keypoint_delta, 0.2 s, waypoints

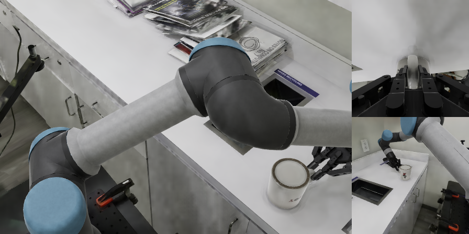R 371 960 669, -65 70 -29, 41 0 -91, 17. Camera 1020, 0 74 67, 100 0 0

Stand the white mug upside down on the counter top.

R500502502508499484494499515
